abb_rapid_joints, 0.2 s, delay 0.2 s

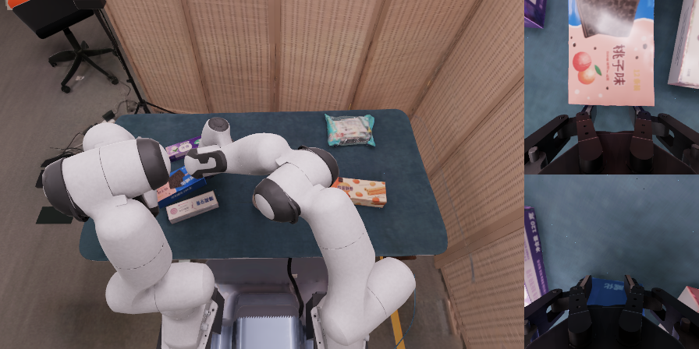R joints 38 47 8 -92 17 151 35, 517 282 32, 0 32 -95, -79 -57 -20, 45. L joints 8 15 18 -148 -79 164 112, 380 472 31, 31 -8 -95, -79 -57 -21, 45. Camera -124 -10 1124, 50 4 -86, 6 -100 -1
T_ROB_R: MoveAbsJ [37.5,47.2,7.5,-92.1,17.0,150.9,35.4], vmax, fine, tool0;
T_ROB_R: g_MoveTo 45.2;
T_ROB_L: MoveAbsJ [8.1,14.9,18.1,-147.9,-78.8,163.5,111.7], vmax, fine, tool0;
T_ROB_L: g_MoveTo 44.8;

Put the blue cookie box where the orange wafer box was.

T_ROB_R: MoveAbsJ [36.4,47.3,8.1,-92.3,17.5,151.2,34.2], vmax, fine, tool0;
T_ROB_R: g_MoveTo 45.0;
T_ROB_L: MoveAbsJ [9.1,14.8,18.3,-147.8,-79.2,162.5,113.3], vmax, fine, tool0;
T_ROB_L: g_MoveTo 45.0;
